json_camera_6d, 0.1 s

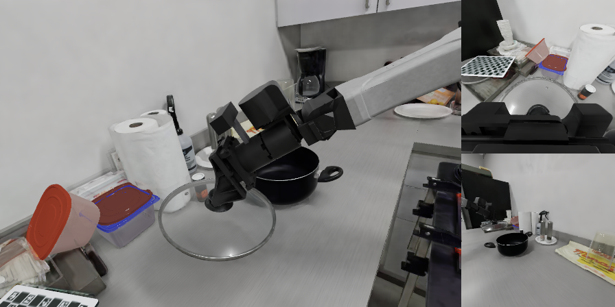R -22 87 489, -80 47 37, 16 -43 89, 42. Camera 483, -13 -89 -44
{"arm": {"position": [-0.022, 0.087, 0.489], "rotation": [-0.576, -0.771, -0.272, 0.160, -0.433, 0.887], "gripper": 0.042}}

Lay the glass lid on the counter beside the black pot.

{"arm": {"position": [0.002, 0.174, 0.540], "rotation": [-0.695, -0.684, -0.224, 0.182, -0.468, 0.865], "gripper": 0.000}}
